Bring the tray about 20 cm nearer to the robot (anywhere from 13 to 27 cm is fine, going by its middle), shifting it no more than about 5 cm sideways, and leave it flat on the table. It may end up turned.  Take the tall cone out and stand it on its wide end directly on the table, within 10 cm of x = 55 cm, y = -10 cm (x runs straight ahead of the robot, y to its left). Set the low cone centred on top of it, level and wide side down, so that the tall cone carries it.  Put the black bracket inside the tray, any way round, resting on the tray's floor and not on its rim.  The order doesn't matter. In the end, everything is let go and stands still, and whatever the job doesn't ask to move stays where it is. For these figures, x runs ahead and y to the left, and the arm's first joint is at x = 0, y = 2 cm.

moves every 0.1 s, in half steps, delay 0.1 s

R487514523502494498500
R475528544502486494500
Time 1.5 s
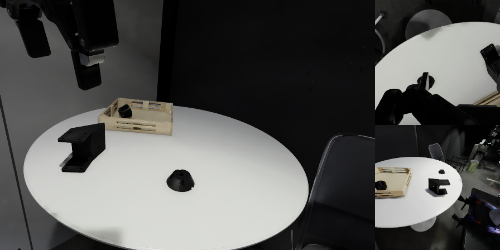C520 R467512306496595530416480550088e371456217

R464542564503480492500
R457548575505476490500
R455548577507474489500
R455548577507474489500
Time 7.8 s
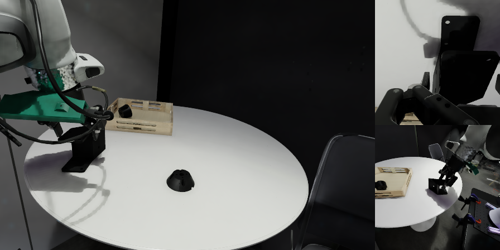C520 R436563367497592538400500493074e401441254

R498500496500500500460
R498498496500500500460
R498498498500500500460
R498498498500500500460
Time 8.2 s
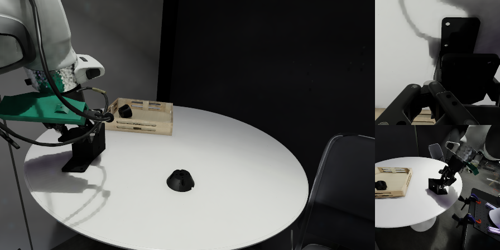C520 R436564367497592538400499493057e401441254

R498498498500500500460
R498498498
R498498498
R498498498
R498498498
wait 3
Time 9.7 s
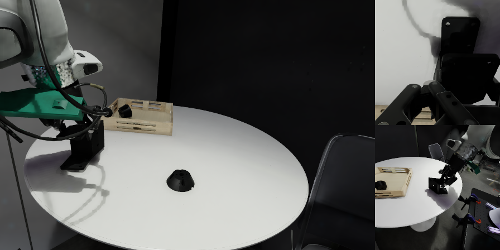C520 R436559367497592538400500492057e400441250

R518410531
R527426548
R535456568
R539480582
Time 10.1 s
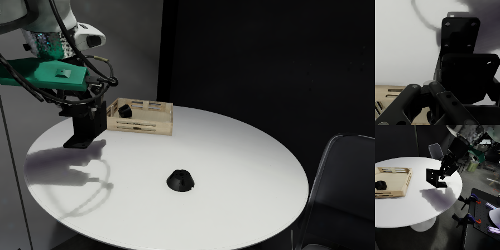C520 R438545372497591541400500492057e398441247

R544498593494502500490
R545510603492502503490
R543514609494500504490
R543516611494498504490
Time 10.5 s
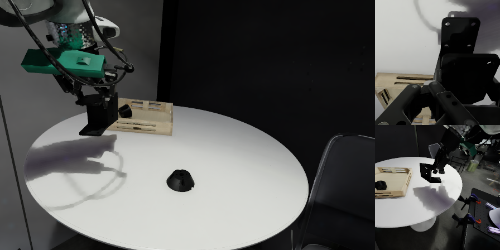C520 R443543383499591541400501494057e400441256

R546514613494496502490
R545514611494496502490
R546514613496496502490
R543514611496496502490
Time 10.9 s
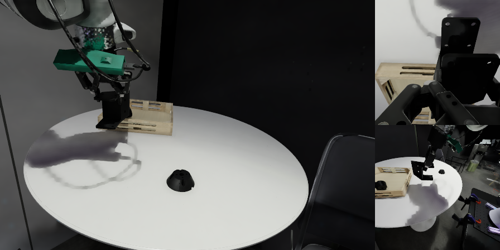C520 R449543396498592540400500495057e401442271

R543514611496494502490
R543516611496494502490
R544516613496494500490
R546518613496494500490
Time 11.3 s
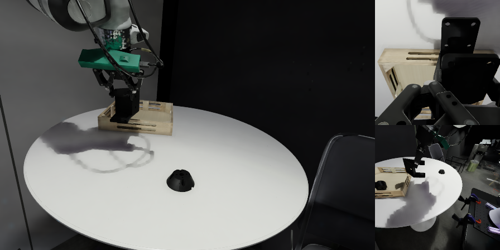C520 R454542409498592540400500495057e403445284

R546518613496494502490
R545520611496496502490
R545520611498494502490
R544520613498494502490
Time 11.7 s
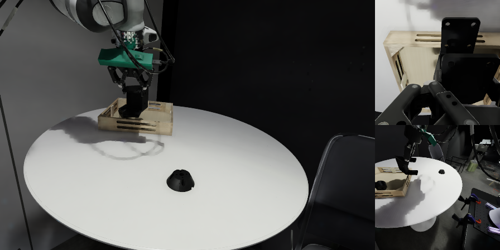C520 R460541421499592539400501496057e405450296

R542524614498494502490
R540526616498494504490
R538542614498494504490
R535556612498494504490
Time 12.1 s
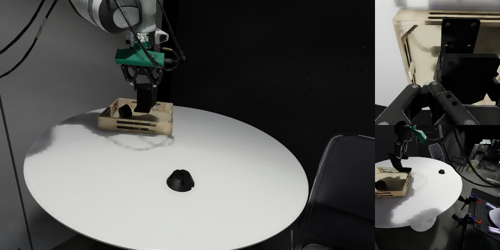C520 R466541434500592539400502495057e408458307

R526576592498496504490
R517584575498496504490
R508584558498496506490
R501564544500496506490
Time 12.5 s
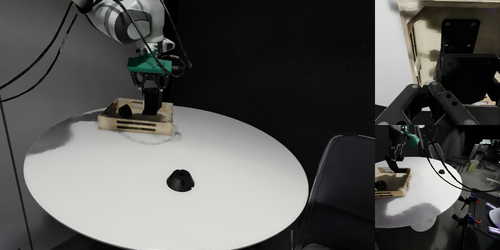C520 R470549442500592538400502495057e411466315

R498554534500496506490
R496548528502496506490
R494548524502496506490
R493548522502496504490
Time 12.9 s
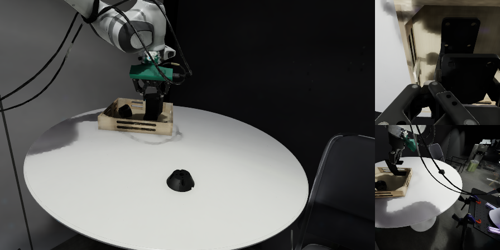C520 R471553444499593538400501495057e412469318

R493548522502496504490
R493548522502494504490
R493548522502494504490
R495546522504494504490
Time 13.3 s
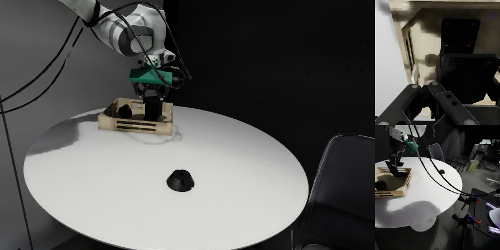C520 R471556444499593537400501495057e412470319

R497540522504494502490
R495536522504494502490
R495532520504494502490
R493528518502494504490
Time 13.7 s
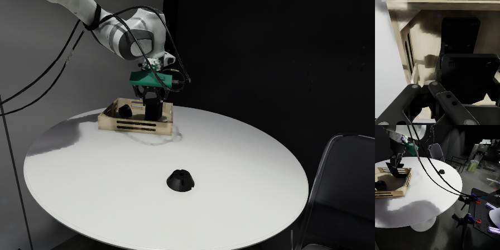C520 R471558445499593537400501495057e413471320

R493528518502494504490
R493528518502494504490
R497526516
R499518512
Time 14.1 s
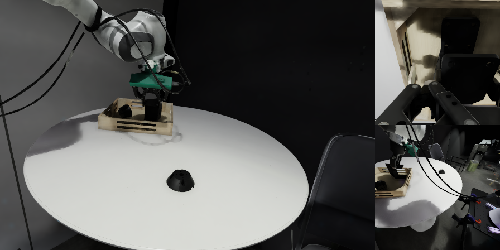C520 R470560446497593538400500494056e413472320

R501508508
R500500504
R500494502
R498494498
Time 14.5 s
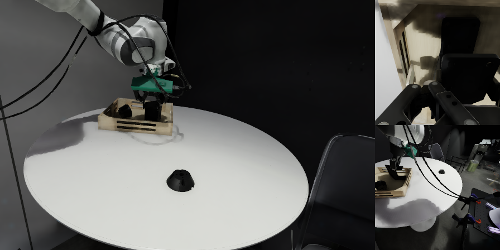C520 R470562447497592538400500493056e414474322

R498498496
R498500496
R498500494
R498500494
R498500494
R498500494
R498500494
R498500494
R498500494
R498500494
R498500496
R498498496
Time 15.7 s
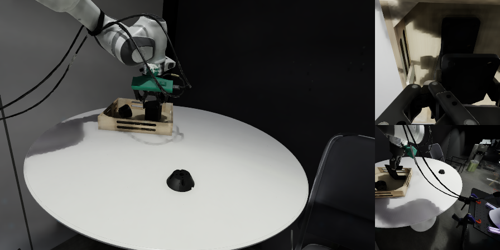C520 R470562447497592538400500493056e414474322

R498498496
R498498498
R498502496
R496506496
R496506496
R498504498
R498502500502500498520
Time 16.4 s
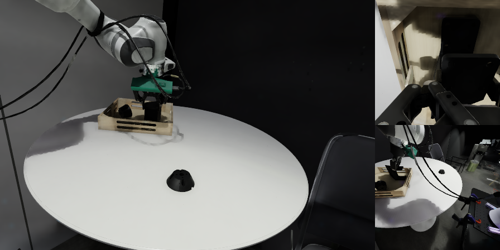C520 R470563446496593538400499493056e414474322

R500500502502500498520
R500498502502500498520
R500498502502500498513
hold
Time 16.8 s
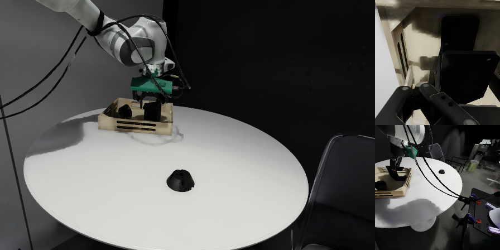C520 R470562446496592538400499493077e414474321

R500504502
R500504502
hold
hold
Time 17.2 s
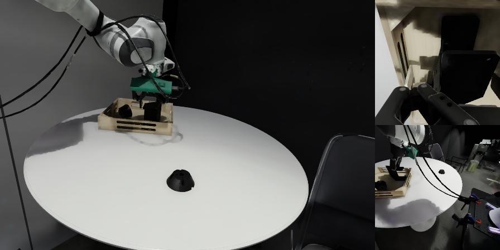C520 R470562447497592538400499493076e414473321

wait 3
R502472500502508502500
R502444500504514502500
R486428505510528505500
R472424506513540509500
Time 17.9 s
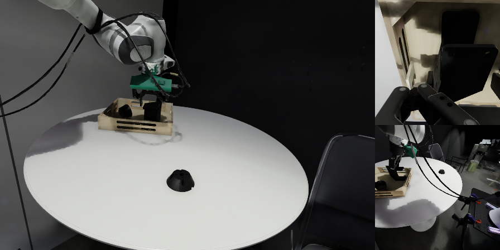C520 R470557448498591541400500497076e412472320

R449448509515548511500
R435472510515552513500
R429494511515554515500
R429504511517554515500
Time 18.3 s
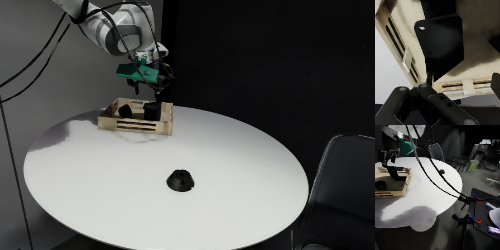C520 R461550452504587549402494518076e406467318

R431506511517556515500
R433504510517556515500
R437502510517552513500
R445500510515546511500
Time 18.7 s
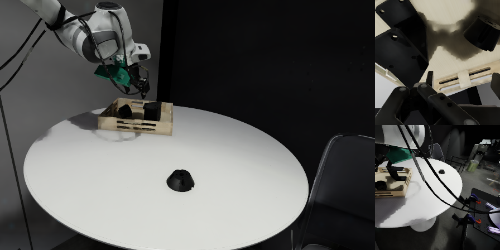C520 R450552455513583555410486542076e398466318

R456498507513540511500
R478498503507528508500
R486498505506524506500
R492498507504522504500
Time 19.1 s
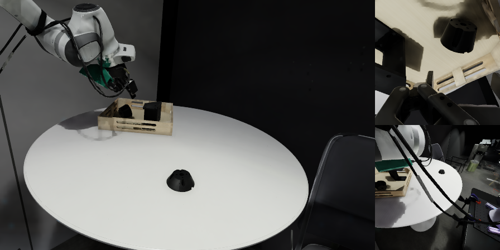C520 R443552456517580557418479553076e391466317

R491500511504522504500
R487502513504520502500
R487502515506518502500
R487504517506518500500
